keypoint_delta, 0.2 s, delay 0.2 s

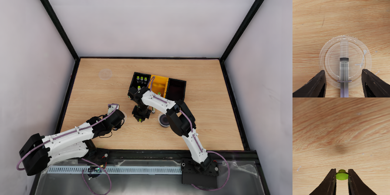R -34 935 366, -12 96 -24, 96 5 -28, 15. L -177 889 365, 7 78 62, 99 0 -12, 41. Camera 968, 0 87 49, 100 0 0

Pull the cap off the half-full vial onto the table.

R499518495527503492499499501 L500500500504500499496500501
